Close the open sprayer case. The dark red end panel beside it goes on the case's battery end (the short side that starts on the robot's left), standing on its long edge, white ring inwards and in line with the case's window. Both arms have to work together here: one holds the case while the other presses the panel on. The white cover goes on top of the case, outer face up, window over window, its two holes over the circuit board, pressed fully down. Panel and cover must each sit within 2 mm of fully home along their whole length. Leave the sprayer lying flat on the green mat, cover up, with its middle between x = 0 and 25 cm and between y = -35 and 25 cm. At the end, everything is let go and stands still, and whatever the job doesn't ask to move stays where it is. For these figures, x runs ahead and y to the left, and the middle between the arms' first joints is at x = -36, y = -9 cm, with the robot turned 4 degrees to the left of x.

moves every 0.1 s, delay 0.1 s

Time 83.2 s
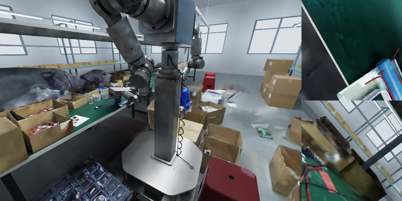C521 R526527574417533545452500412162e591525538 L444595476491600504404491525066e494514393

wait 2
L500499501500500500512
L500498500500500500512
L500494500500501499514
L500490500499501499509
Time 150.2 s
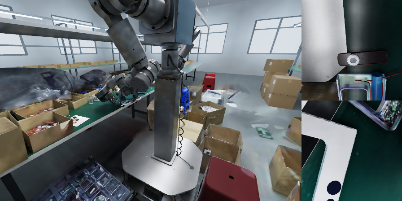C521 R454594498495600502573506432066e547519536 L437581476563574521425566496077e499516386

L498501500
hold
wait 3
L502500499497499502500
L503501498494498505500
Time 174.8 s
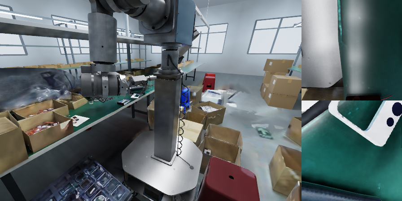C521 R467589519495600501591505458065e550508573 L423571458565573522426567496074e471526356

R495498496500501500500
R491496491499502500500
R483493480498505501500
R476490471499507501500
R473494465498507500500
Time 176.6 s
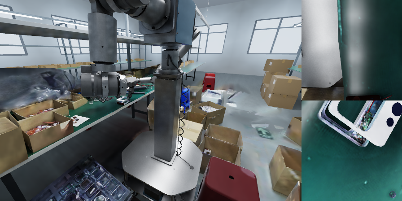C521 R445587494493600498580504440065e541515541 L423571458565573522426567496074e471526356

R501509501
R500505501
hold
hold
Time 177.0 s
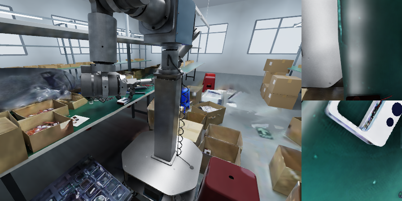C521 R446590495494600498580504440065e542515539 L423571458565573522426567496074e471526356

hold
R500502499
R499504499
R499505500
R500506500
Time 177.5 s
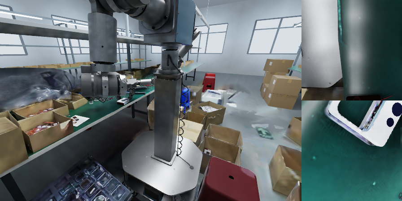C521 R445590495493600497580504440065e542516537 L423571458565573522426567496074e471526356

R501504500
R500501500
R500501500501501500513
R500500500501501500513
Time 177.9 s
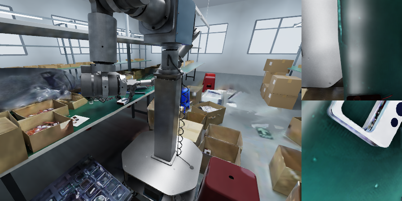C521 R445592495493600498580504440068e542516535 L423571458565573522426567496074e471526356

R501493500500500500509
R500486501
R499485501
R500487501
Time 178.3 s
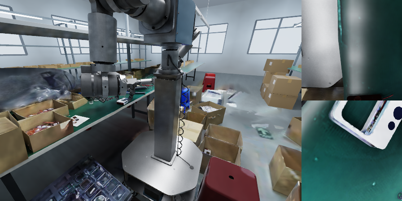C521 R446589495493600499580505440082e542516539 L423571458565573522426567496074e471526356

R500493500
hold
hold
hold
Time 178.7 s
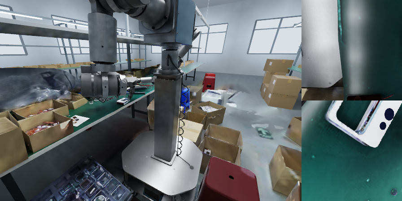C521 R446586495493600499580505440082e542515543 L423571458565573522426567496074e471526356

R498499500500498498483
R496498499501495497483
R495500500502493497476
R494504500502493496481
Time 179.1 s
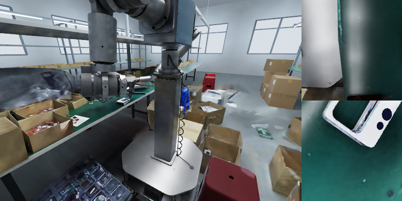C521 R445586494497600499583502444060e540514544 L423571458565573522426567496074e471526356

R496507501501497498495
R498508501
R500508500
R500507499
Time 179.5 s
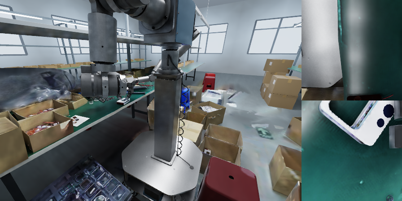C521 R443589495499600500585501447047e537512543 L423571458565573522426567496074e471526356

R500507500
R500507499
R500504499
hold
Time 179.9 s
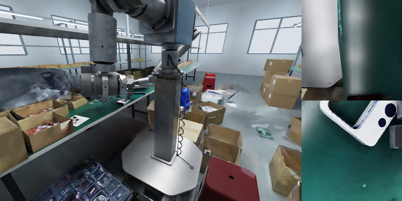C521 R443591495499600499585501447047e537512540 L423571458565573522426567496074e471526356

hold
hold
R501494500
R501487500
R502477494500500500506
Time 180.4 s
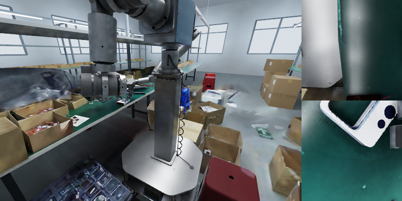C521 R444590494499600501585501448047e538512542 L423571458565573522426567496074e471526356

R504469488500500500506
R507467479499500500516
R510469473499500499514
R507478480499500499507
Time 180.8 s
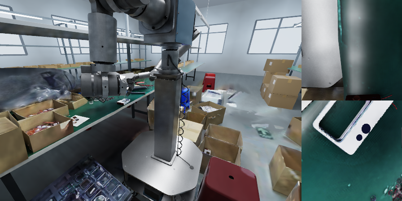C521 R446577488499600502585502448066e539512549 L423571458565573522426567496074e471526356

R505486485
R503494493
R501499499
hold
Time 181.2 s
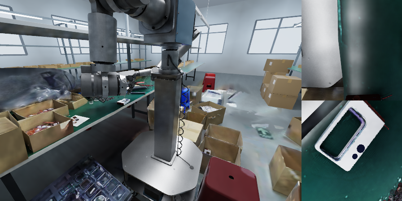C521 R448572483500600501586500448072e540513549 L423571458565573522426567496074e471526356

hold
hold
hold
hold
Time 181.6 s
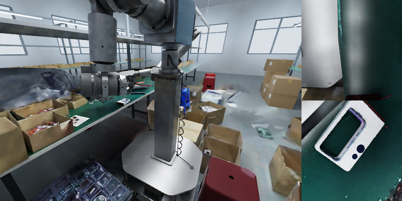C521 R448572483500600501586500448072e540513549 L423571458565573522426567496074e471526356

hold
hold
hold
hold
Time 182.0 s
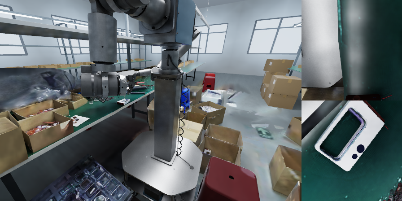C521 R448572483500600501586500448072e540513549 L423571458565573522426567496074e471526356

hold
hold
hold
hold
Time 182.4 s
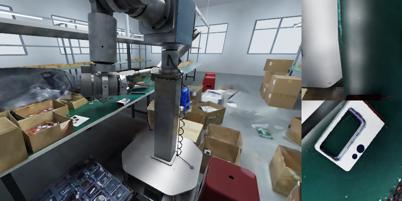C521 R448572483500600501586500448072e540513549 L423571458565573522426567496074e471526356

done
